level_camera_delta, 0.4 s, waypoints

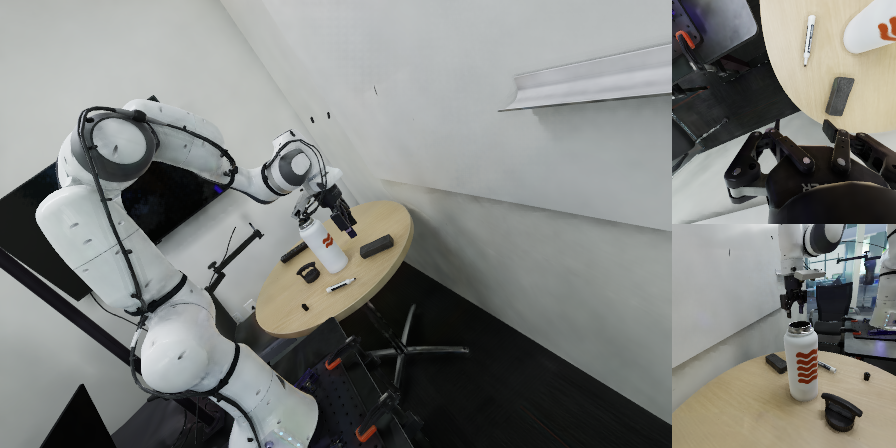R -203 410 884, 3 100 -1, 5 1 100, 75. Camera 598, -24 37 90, 84 55 0

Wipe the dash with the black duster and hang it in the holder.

R500637623501511504499
